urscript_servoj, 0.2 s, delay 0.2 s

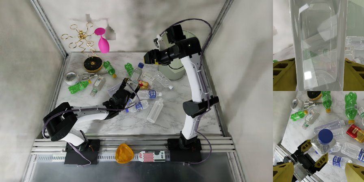R joints 22 108 140 -89 -29 12, 345 -85 373, 27 63 -73, 37 -77 -53, 62. L joints -53 87 40 37 -32 13, 326 5 217, 92 -37 -15, -39 -87 -30, 50. Camera -166 -6 965, 50 -1 -87, -1 -100 1
servoj([0.3887, 1.8817, 2.4474, -1.5542, -0.5076, 0.2176]) # right
rq_move(85) # right
servoj([-0.9337, 1.5209, 0.7065, 0.6497, -0.5669, 0.2313]) # left
rq_move(118) # left

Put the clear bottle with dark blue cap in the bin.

servoj([0.3844, 1.8755, 2.4371, -1.5477, -0.5035, 0.2099]) # right
rq_move(86) # right
servoj([-0.9430, 1.4905, 0.6852, 0.7125, -0.5473, 0.2355]) # left
rq_move(165) # left
